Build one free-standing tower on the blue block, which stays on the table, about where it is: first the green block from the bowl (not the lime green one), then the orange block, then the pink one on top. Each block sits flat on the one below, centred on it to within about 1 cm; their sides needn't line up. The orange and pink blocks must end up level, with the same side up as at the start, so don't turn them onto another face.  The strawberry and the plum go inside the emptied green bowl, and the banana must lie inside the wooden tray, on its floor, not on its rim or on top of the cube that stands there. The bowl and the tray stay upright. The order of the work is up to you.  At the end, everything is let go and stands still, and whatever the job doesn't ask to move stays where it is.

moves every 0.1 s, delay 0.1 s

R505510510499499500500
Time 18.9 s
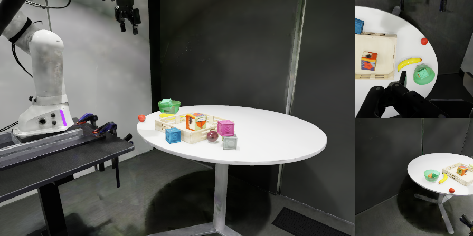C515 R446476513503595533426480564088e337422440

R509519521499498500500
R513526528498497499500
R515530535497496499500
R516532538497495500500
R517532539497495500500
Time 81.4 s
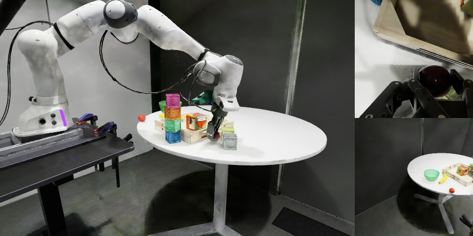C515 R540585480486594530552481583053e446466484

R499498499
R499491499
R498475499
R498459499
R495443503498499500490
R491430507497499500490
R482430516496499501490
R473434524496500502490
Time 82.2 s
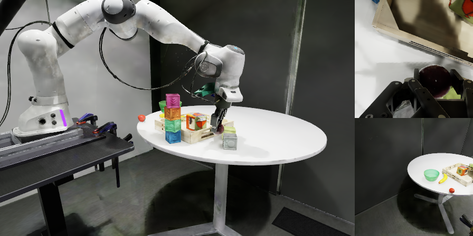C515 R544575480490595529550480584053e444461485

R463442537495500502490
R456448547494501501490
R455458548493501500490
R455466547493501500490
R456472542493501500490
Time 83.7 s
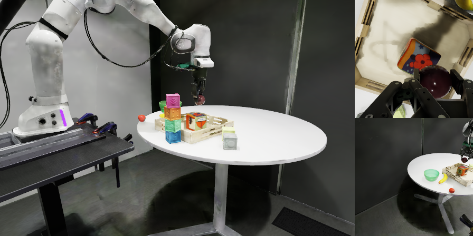C515 R526553524500599513544489589053e420434507

R467489527494501499490
R466490531494501498490
R470491523495502498490
R469492525495502498490
R469493525494502498490
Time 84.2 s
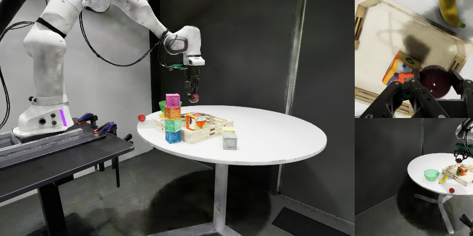C515 R520553538504600507543492590053e414432513

R468493529494501498490
R472492522495501498490
R472493524495501498490
R472494524494501498490
R471495529494501498490
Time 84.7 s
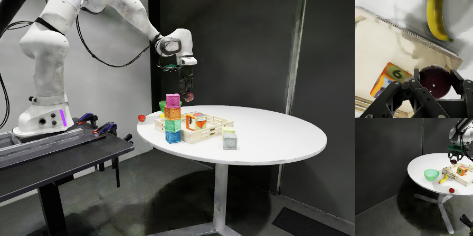C515 R513554551508600502541495591053e409432518

R475495521495502498490
R476497523495502498490
R477500523494502497490
R477502527493501497490
R481501520494501497490
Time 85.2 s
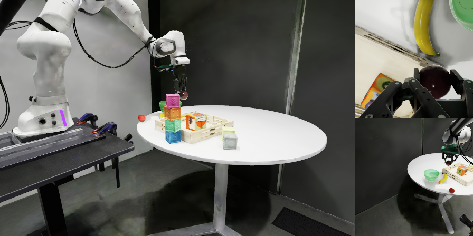C515 R506554564511599498540497592053e404432523

R482501524494501497490
R484501526494502497490
R483502531493502496490
R487500523494502497490
R486502524494501497490
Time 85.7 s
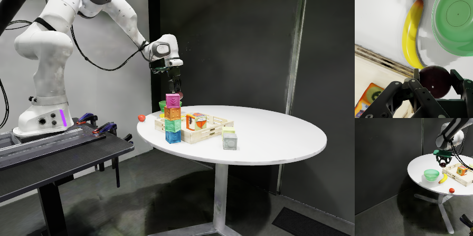C515 R499557577515599494539500592053e400435529

R486502526493501497490
R485502528493502497490
R486500522494502498490
R487500519494502499490
R489499514494502499490
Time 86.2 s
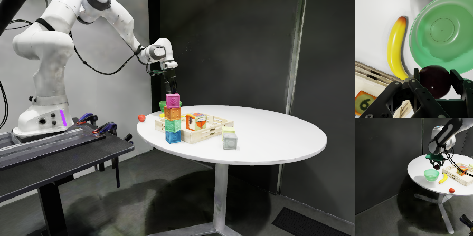C515 R494561590519598491538501593053e397440535

R491498511494503499490
R492497508495503500490
R492496506495503500490
R493495503495503500490
R494495502496503500490
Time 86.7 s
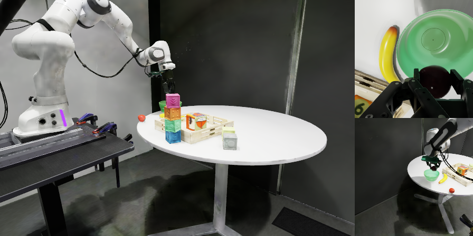C515 R491563596520597489537502593053e395444539

R493494501496502500490
R493494501496502500490
R492494501496503500490
R493493499496503500490
R494493497496503500490
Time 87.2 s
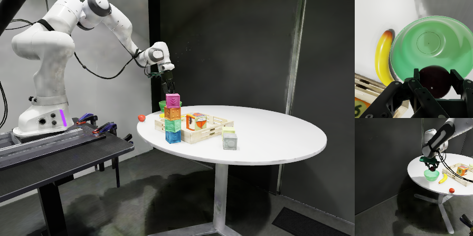C515 R490564600521597489537503593053e395446540

R495492494496503501490
R496492492496503501490
R496491492496503501490
R496491492496502500490
R497491493497502500490
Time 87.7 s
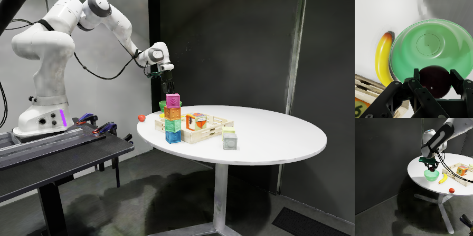C515 R490564600520597487538504592053e395446541

R497493495
R496495497
R496496498
R497497498
R498499498
